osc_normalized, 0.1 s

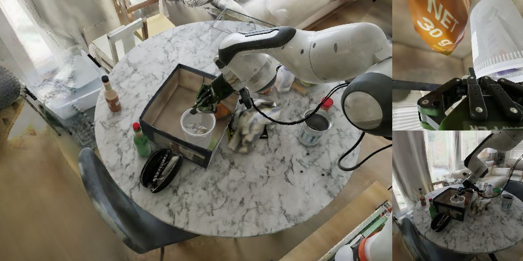R 674 114 131, 25 68 -69, -90 43 9, 7. Camera 134 481 1003, 45 -31 -84, -57 -82 0

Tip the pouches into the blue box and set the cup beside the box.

[0.000, 0.000, 0.000, 0.000, 0.000, 0.000, 1.00]
